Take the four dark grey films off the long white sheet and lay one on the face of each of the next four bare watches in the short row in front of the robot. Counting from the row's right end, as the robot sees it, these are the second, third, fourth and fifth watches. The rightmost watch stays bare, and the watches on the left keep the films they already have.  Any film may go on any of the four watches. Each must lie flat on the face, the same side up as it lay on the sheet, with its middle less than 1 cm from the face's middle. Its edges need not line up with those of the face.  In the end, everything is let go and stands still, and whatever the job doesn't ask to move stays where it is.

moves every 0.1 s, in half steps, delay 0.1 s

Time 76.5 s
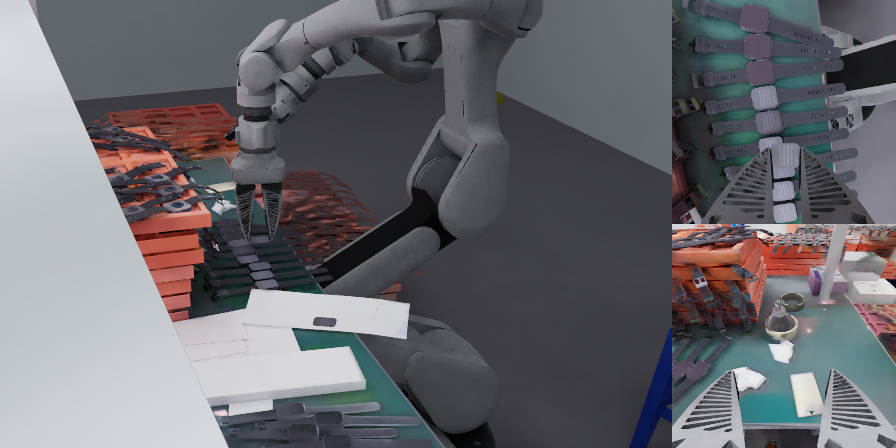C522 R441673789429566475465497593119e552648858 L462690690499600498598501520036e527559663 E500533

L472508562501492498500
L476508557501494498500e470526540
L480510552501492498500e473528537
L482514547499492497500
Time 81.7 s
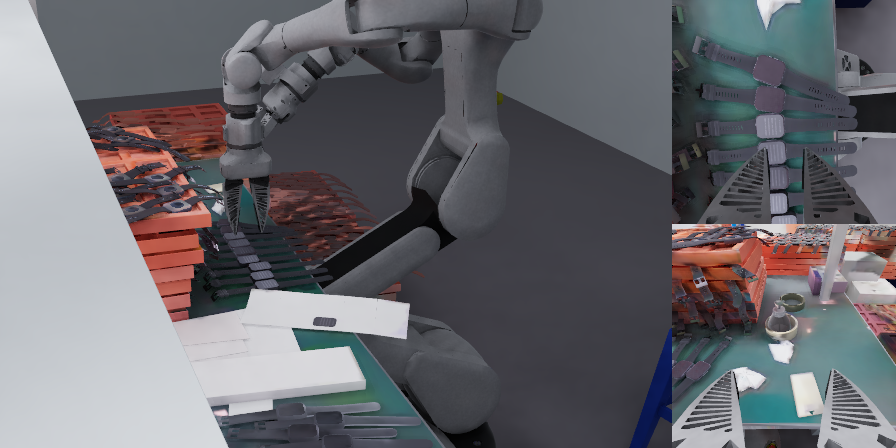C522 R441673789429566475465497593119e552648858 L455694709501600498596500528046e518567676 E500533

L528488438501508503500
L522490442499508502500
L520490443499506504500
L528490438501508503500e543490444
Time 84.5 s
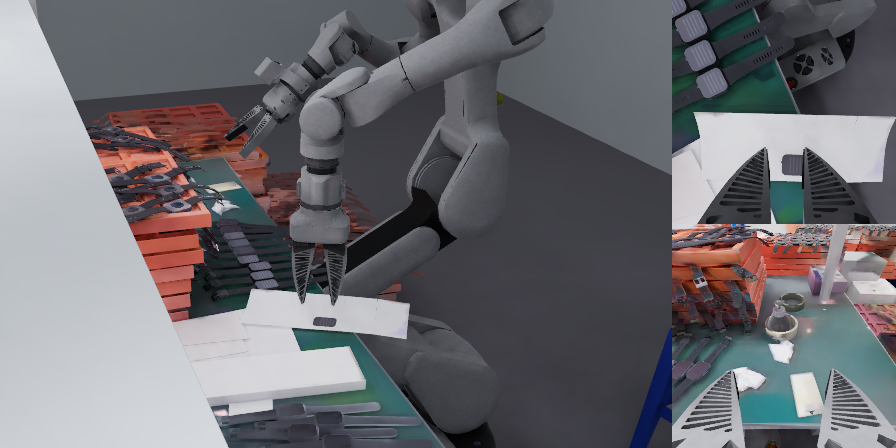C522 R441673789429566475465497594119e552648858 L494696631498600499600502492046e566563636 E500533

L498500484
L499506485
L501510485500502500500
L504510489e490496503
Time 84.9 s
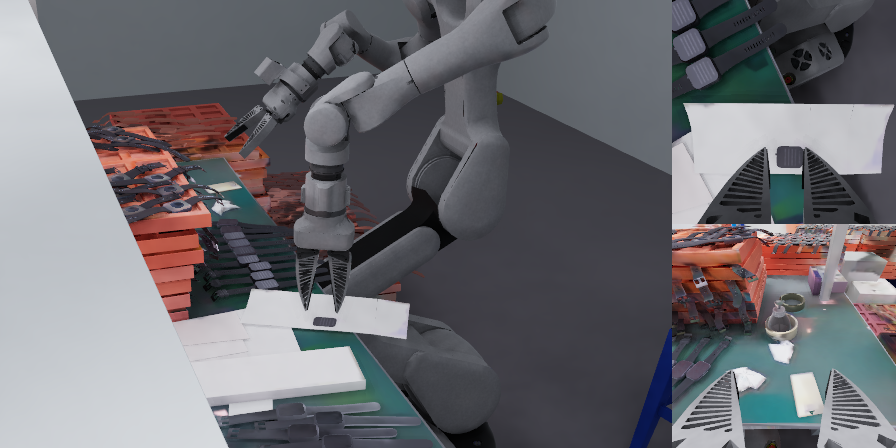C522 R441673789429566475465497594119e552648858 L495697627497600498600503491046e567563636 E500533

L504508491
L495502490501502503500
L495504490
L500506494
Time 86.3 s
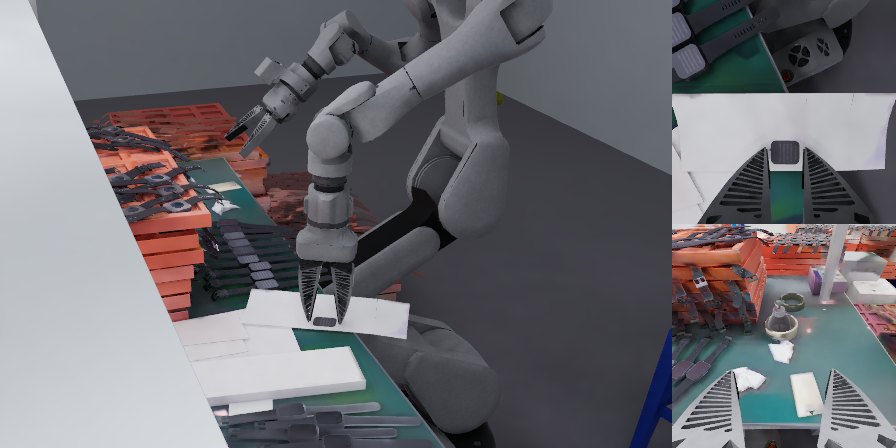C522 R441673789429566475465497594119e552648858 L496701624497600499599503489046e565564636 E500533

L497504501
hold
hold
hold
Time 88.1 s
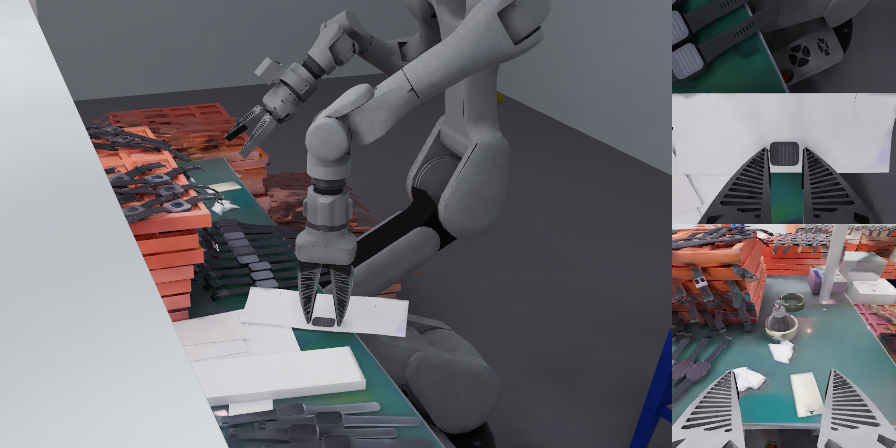C522 R441673789429566475465497593119e552648858 L496702624497600499599503489043e564564636 E500533

L501500498500500500494
L501500498500500500494
L502500501500500500494
L502500501500500500495
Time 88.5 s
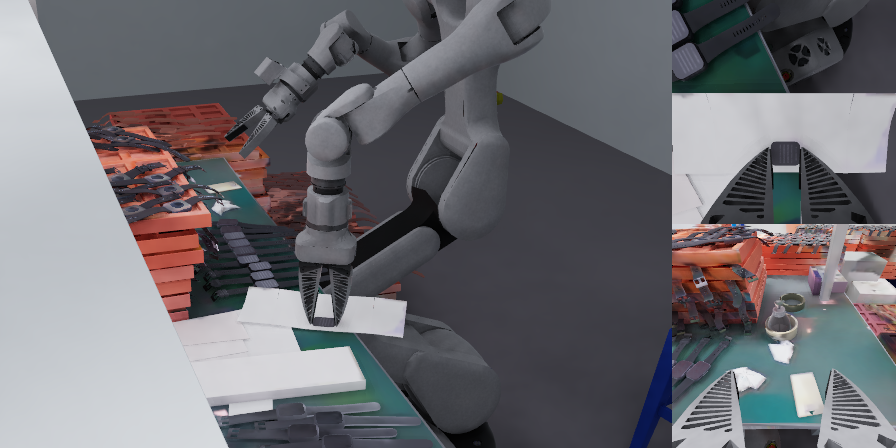C522 R441673789429566475465497593119e552648858 L496702624497600499599503489037e564564636 E500533

L501500498500500500495
L501500498500500500507
hold
hold
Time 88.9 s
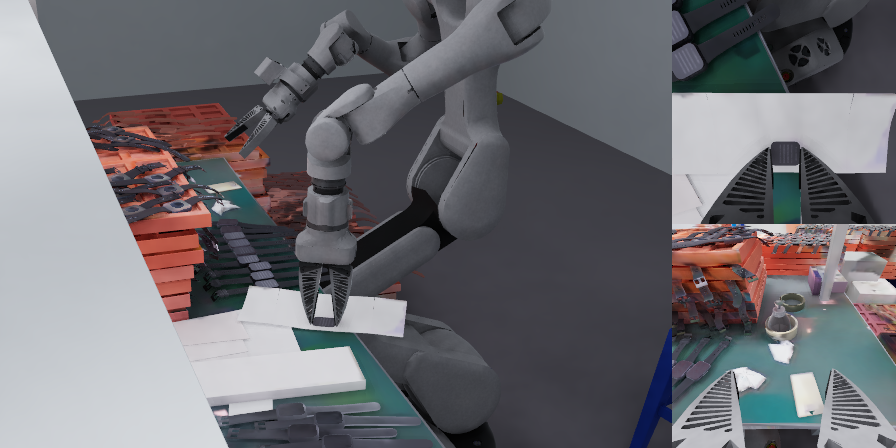C522 R441673789429566475465497593119e552648858 L496702624497600499599503489037e564564636 E500533

hold
L501488498
L503476499
L496466516
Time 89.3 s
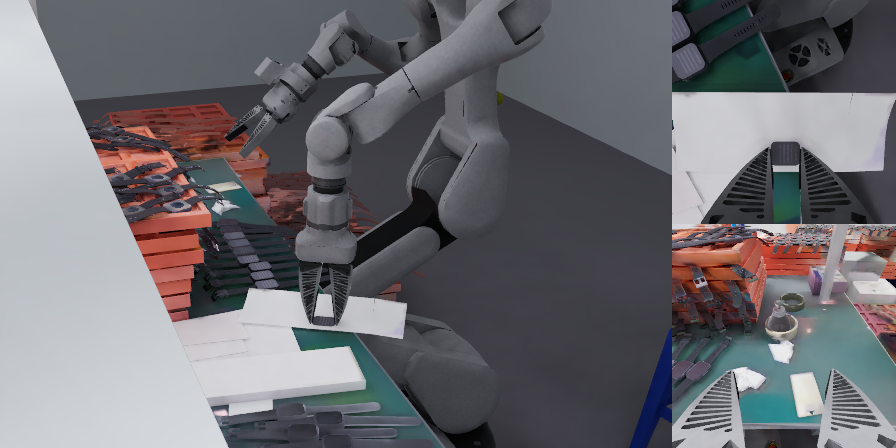C522 R441673789429566475465497593119e552648858 L496701624497600499599503489037e564564636 E500533

L488464532498498499500
L477470549
L468474561500496500500
L474480550
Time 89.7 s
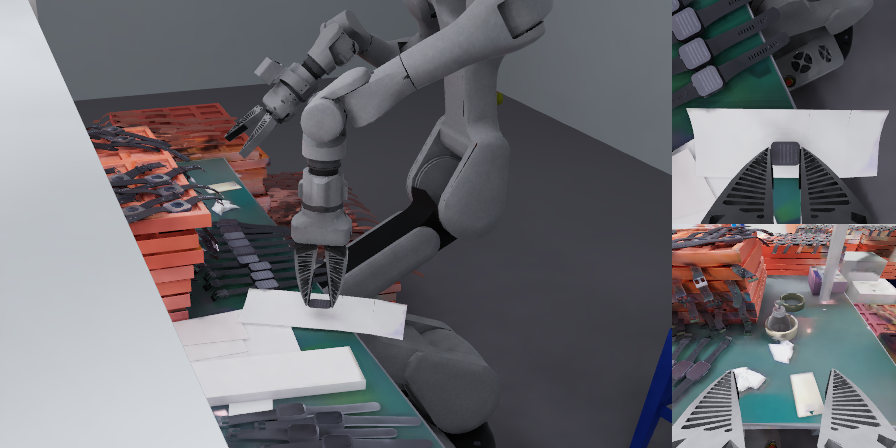C522 R441673789429566475465497593119e552648858 L493695632497600499599503490037e565561637 E500533

L477486549498496499500
L473488558499494497500
L477490553
L480494552
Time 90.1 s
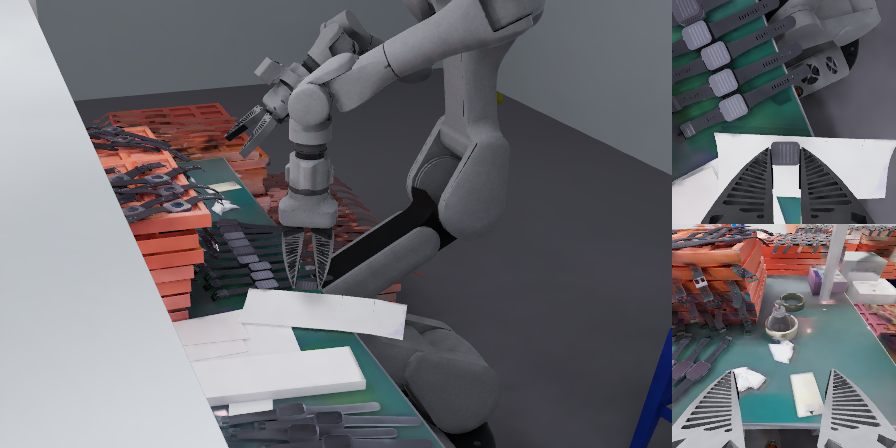C522 R441673789429566475465497593119e552648858 L487692642497600499600503494037e560558639 E500533

L476494562499496497500
L479496554
L479498554500496500500
L474498563
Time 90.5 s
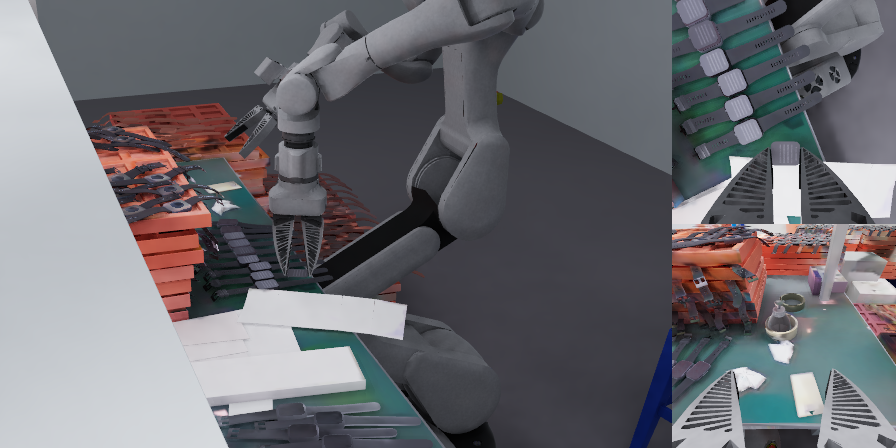C522 R441673789429566475465497593119e552648858 L482691653498600498600502496037e553557642 E500533

L477498553498498499500e460490525
L480500552499496497500e457492528
L473498560
L474500552
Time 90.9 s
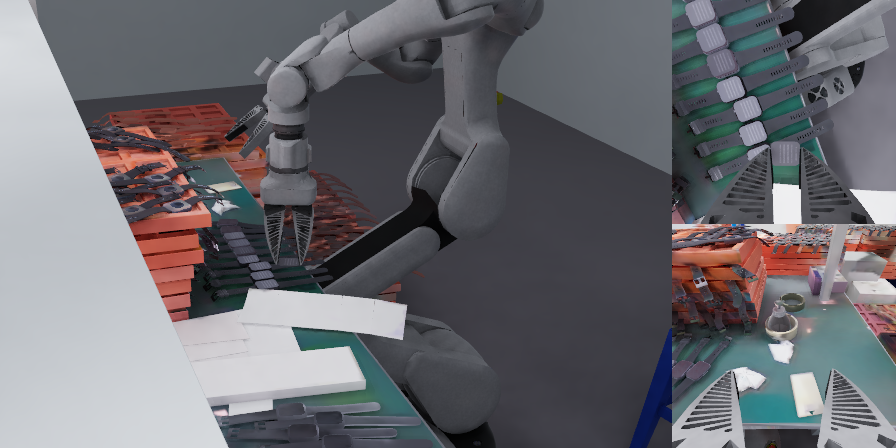C522 R441673789429566475465497593119e552648858 L477690665498600499600502498037e546555647 E500533

L478504552498496499500
L473502558498494499500
L478502552
L478502552499496497500
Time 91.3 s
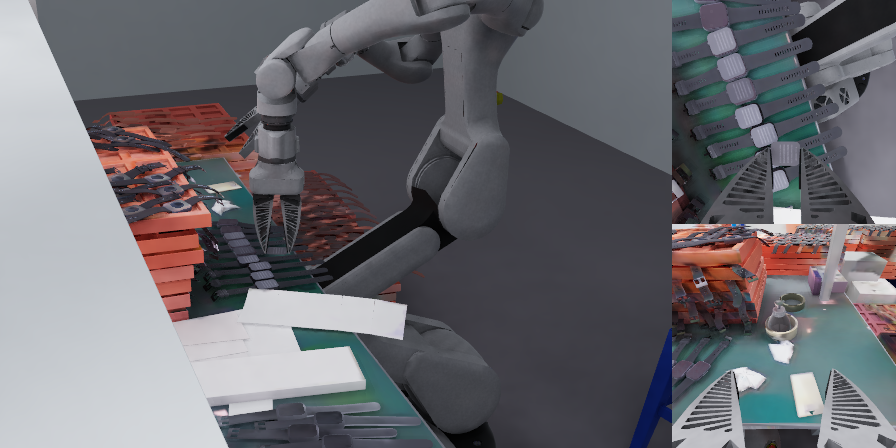C522 R441673789429566475465497593119e552648858 L472690676498600498600502501037e538555653 E500533

L473502560
L478504552500496500500
L478506552
L473504560499496497500
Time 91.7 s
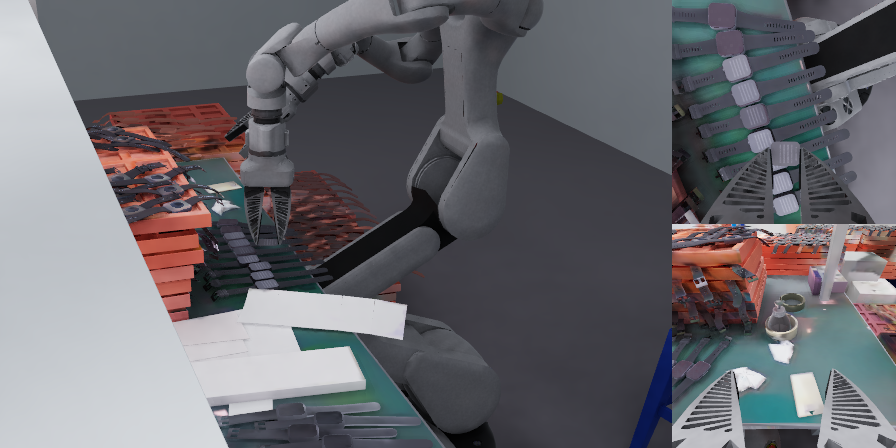C522 R441673789429566475465497593119e552648858 L467690685498600498600502503037e532556658 E500533

L475504553
L479506554499496497500e467522535
L476506562e468524539
L483510549499496497500
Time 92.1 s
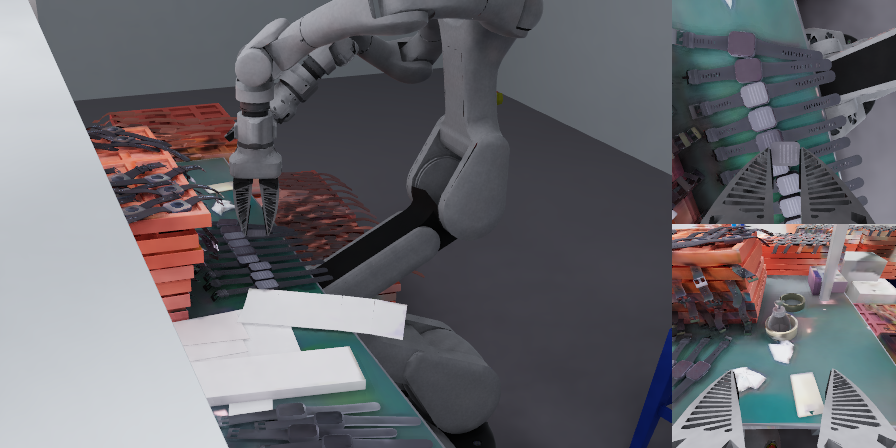C522 R441673789429566475465497593119e552648858 L460690698498600498600502506037e525559666 E500533

L480510552499496497500
L474508561501494498500
L479508554
L482510547
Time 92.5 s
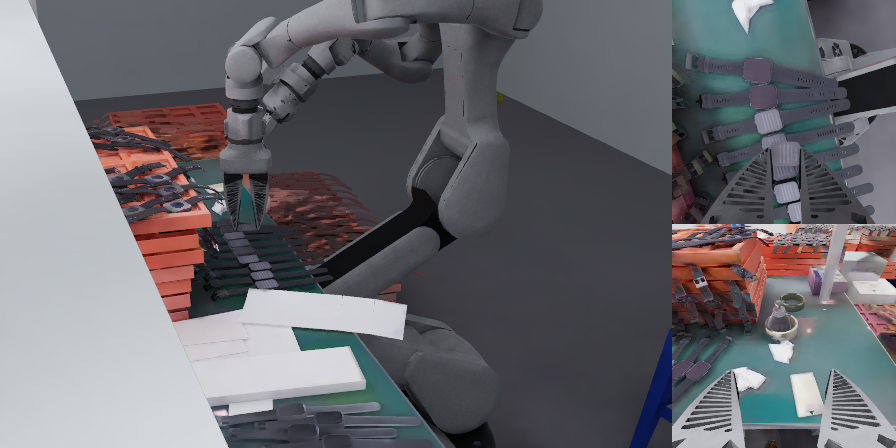C522 R441673789429566475465497593119e552648858 L454691708498600498600502509037e519563675 E500533

L481508544500496496500
L482508542
L486508535
L493506525
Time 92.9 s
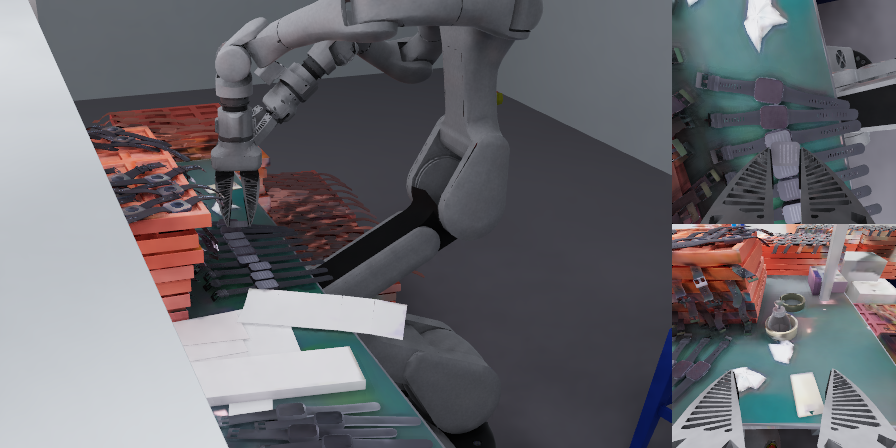C522 R441673789429566475465497593119e552648858 L449693716500600498599501511037e515566684 E500533

L493506519
L492506516500498500500
L492508514
L492508510
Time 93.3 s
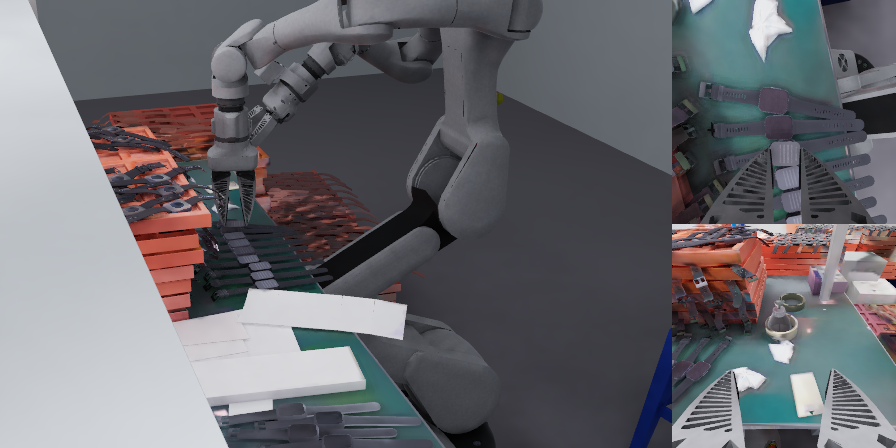C522 R441673789429566475465497593119e552648858 L447694719500600498599500512037e513568688 E500533

L492506510
L494506510
L496506511e496500526
L499504508e498496523
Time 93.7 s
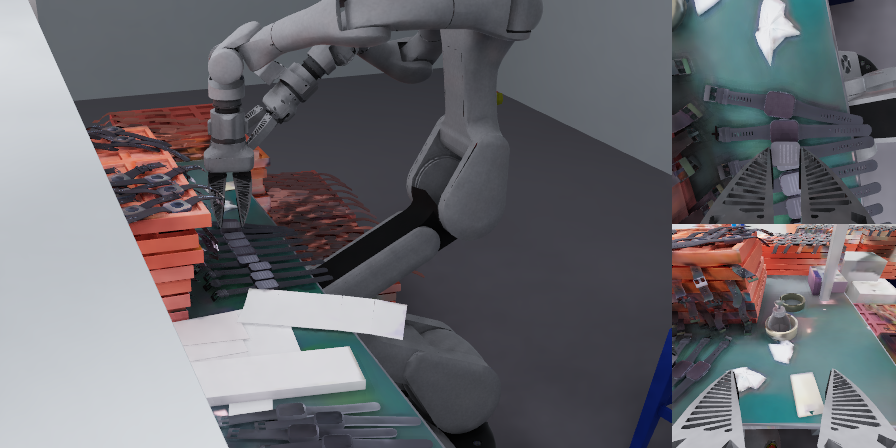C522 R441673789429566475465497593119e552648858 L445696720500600498599500512037e513570691 E500533

L493496506
L497496503
hold
hold
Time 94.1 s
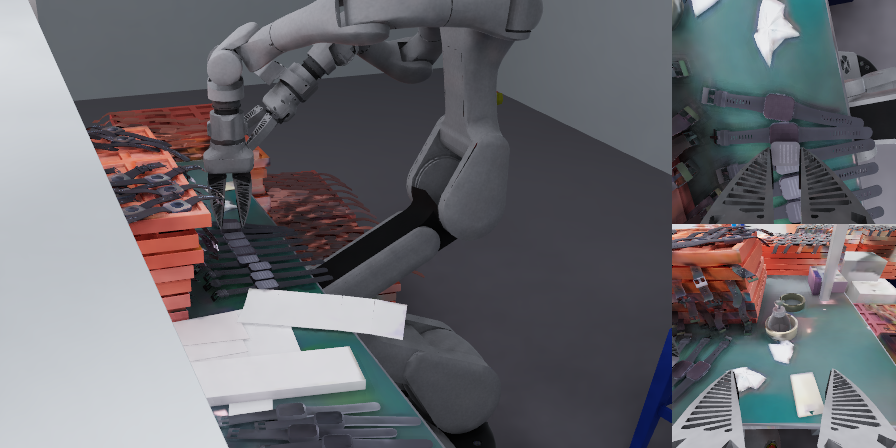C522 R441673789429566475465497593119e552648858 L445696721500600498599500512037e512569693 E500533

L498500506
L498502512500498500500
L499502513
L502504511
L501506513
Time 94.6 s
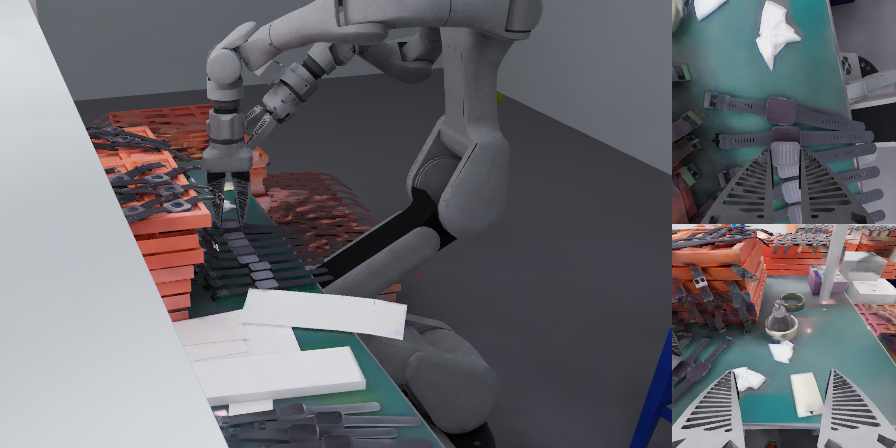C522 R441673789429566475465497593119e552648858 L444696723500600498599501512037e512570695 E500533

L502506511
L502506511501498498500
L501506513
L504506512
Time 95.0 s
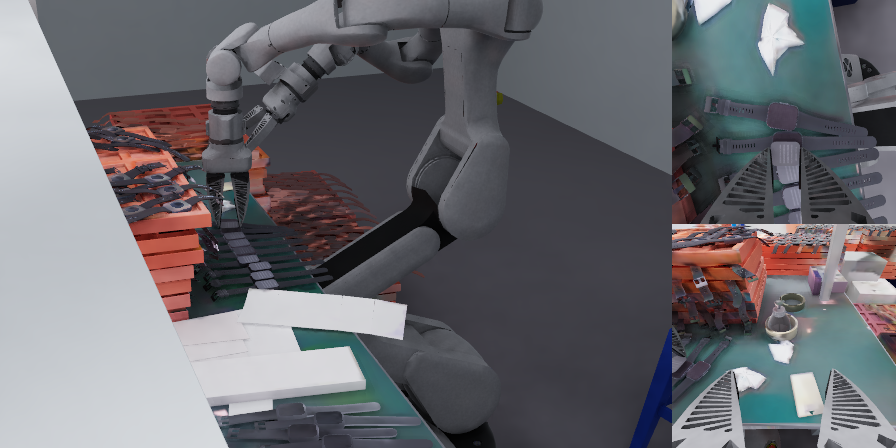C522 R441673789429566475465497593119e552648858 L443697724500600498599501513037e512571697 E500533

L505508510501498498500
L503510508
L503510508
L505508504
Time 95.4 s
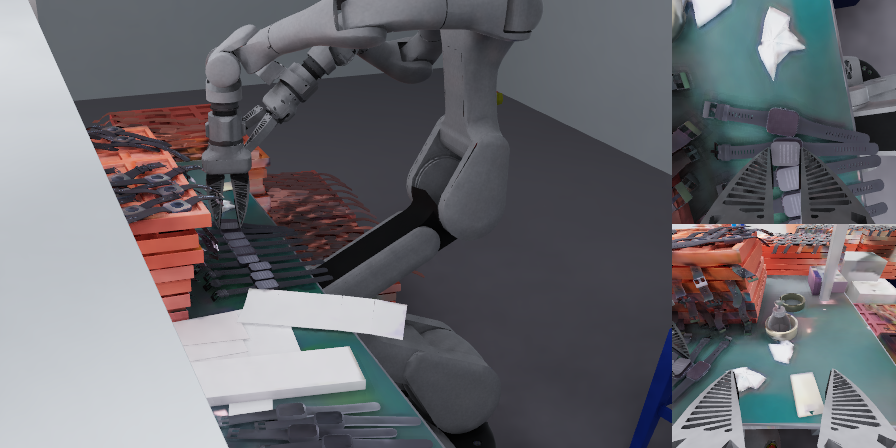C522 R441673789429566475465497593119e552648858 L443698726500600498599500514037e511572699 E500533

L506508502e500496511
L504504501500498500514e501494509
L500500500500500500510
L500500500500500500505
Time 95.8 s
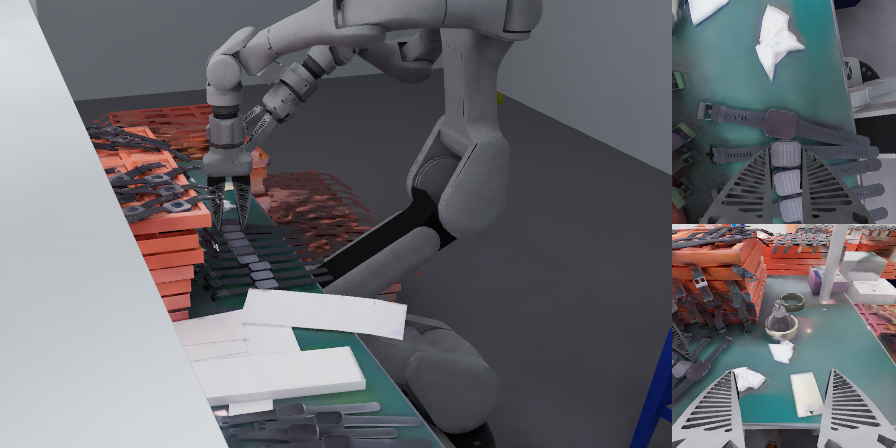C522 R441673789429566475465497593119e552648858 L444699726500600498599500514043e511572700 E500533

hold
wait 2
L502490501
L502480501
L503466499500494500540
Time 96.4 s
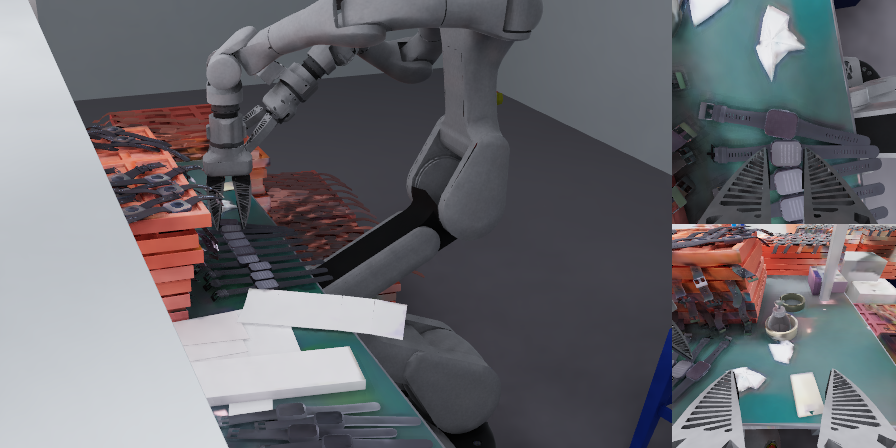C522 R441673789429566475465497593119e552648858 L444699727500600498599500514046e511571700 E500533

L503460497500488500540
L511450489500484500532
L519444484500482500514
L526444476497480501507
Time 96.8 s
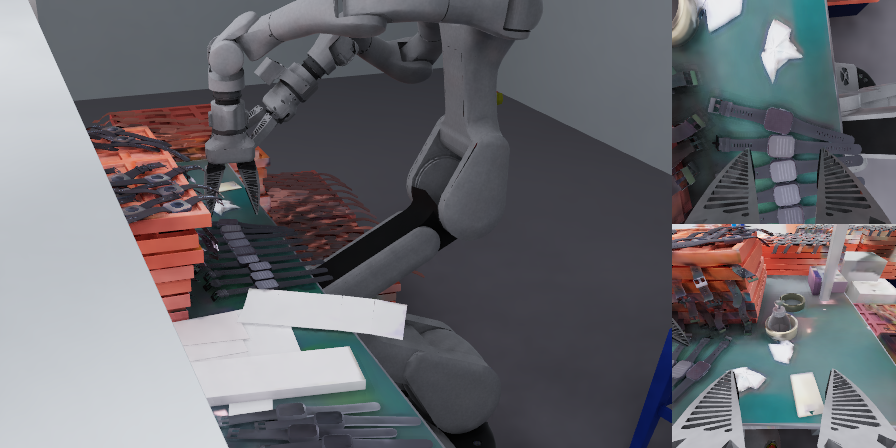C522 R441673789429566475465497593119e552648858 L446691726501600499598499522090e512566697 E500533

L532448472497478501500
L530460471500482500500
L528470472500486500500
L515484482500492500500
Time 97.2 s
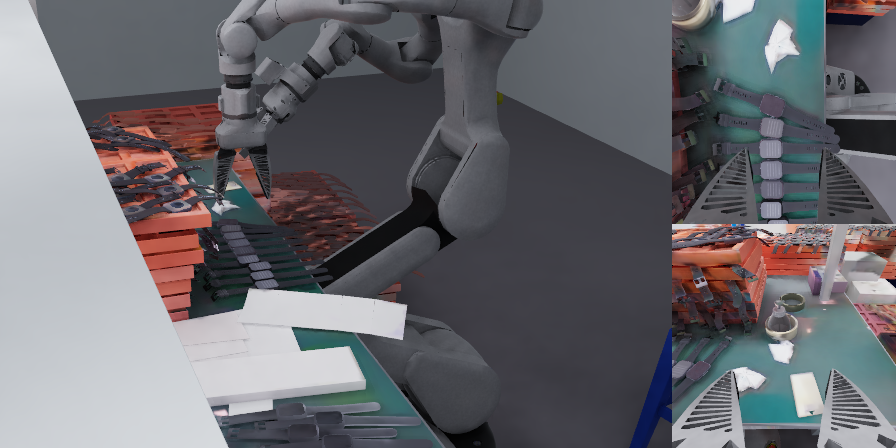C522 R441673789429566475465497593119e552648858 L452682723501600499594499534094e515559689 E500533

L504494491
L500498496
hold
hold
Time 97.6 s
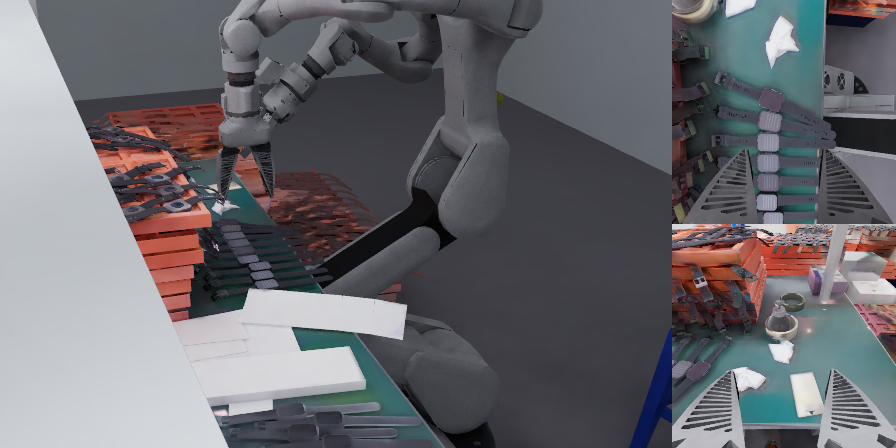C522 R441673789429566475465497593119e552648858 L453681721501600499593499536094e516558687 E500533

hold
hold
hold
hold
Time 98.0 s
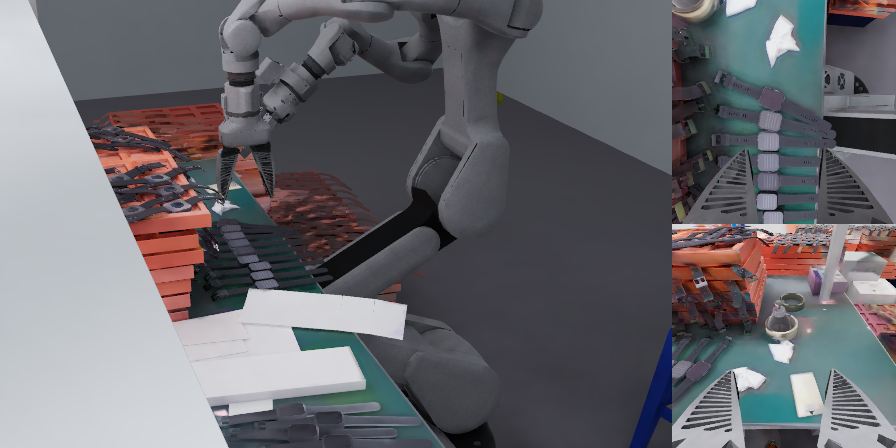C522 R441673789429566475465497593119e552648858 L453681721501600499593499536094e516558687 E500533

hold
hold
hold
hold
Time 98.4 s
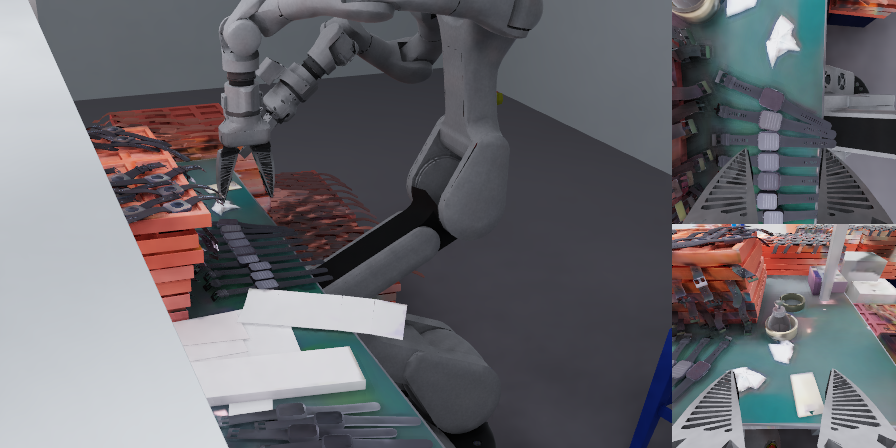C522 R441673789429566475465497593119e552648858 L453681721501600499593499536094e516558687 E500533

hold
hold
hold
hold
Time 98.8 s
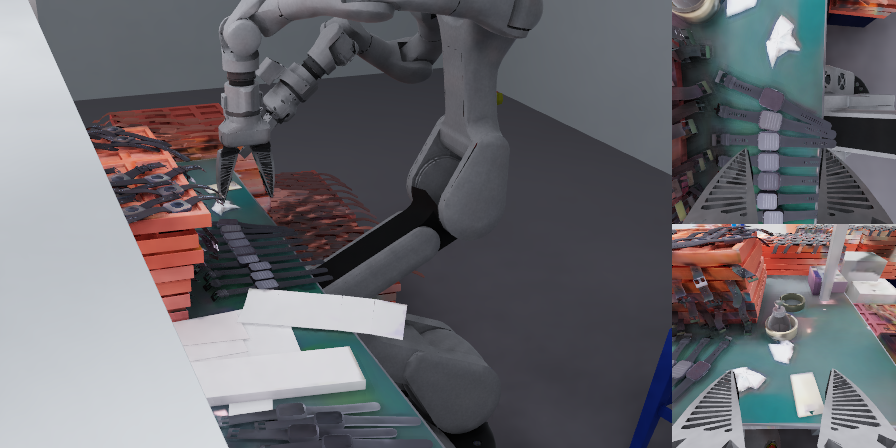C522 R441673789429566475465497593119e552648858 L453681721501600499593499536094e516558687 E500533

done
